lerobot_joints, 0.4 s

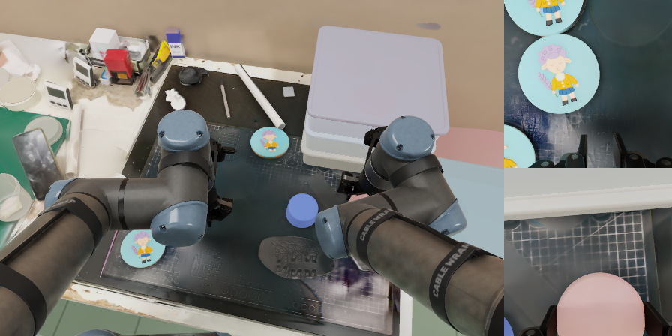R joints -58 -100 -129 -32 85 31, 479 -131 54, 17 0 -99, 1 -100 0, 76. L joints -74 -77 -143 -50 90 8, 329 204 79, -1 0 -100, 13 -99 0, 27. Camera -6 10 875, 52 13 -85, 25 -97 0
{"right_j1.pos": -57.8, "right_j2.pos": -100.4, "right_j3.pos": -129.4, "right_j4.pos": -31.9, "right_j5.pos": 84.9, "right_j6.pos": 31.5, "right_grip.pos": 87, "left_j1.pos": -74.4, "left_j2.pos": -77.0, "left_j3.pos": -142.8, "left_j4.pos": -50.4, "left_j5.pos": 90.2, "left_j6.pos": 7.7, "left_grip.pos": 30}

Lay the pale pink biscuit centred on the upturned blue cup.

{"right_j1.pos": -53.7, "right_j2.pos": -98.7, "right_j3.pos": -128.9, "right_j4.pos": -34.2, "right_j5.pos": 84.3, "right_j6.pos": 35.4, "right_grip.pos": 63, "left_j1.pos": -74.4, "left_j2.pos": -77.0, "left_j3.pos": -142.8, "left_j4.pos": -50.4, "left_j5.pos": 90.2, "left_j6.pos": 7.7, "left_grip.pos": 31}
